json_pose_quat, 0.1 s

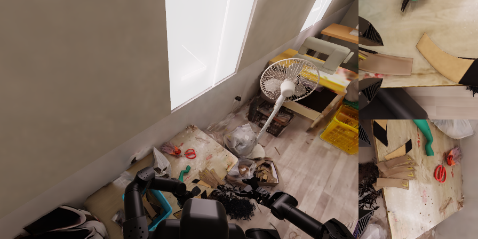R 410 -295 234, 57 47 -67, 64 -77 0, 88. L 283 54 58, 0 -1 -100, -74 -67 0, 51. Camera -62 69 1410, 66 4 -75, 6 -100 0
{"right": {"position": [0.410, -0.295, 0.234], "rotation": [0.137, -0.861, -0.310, -0.380], "gripper": 0.088}, "left": {"position": [0.283, 0.054, 0.058], "rotation": [0.003, 0.915, -0.404, 0.003], "gripper": 0.051}}

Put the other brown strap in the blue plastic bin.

{"left": {"position": [0.281, 0.053, 0.053], "rotation": [0.001, 0.911, -0.412, 0.000]}}
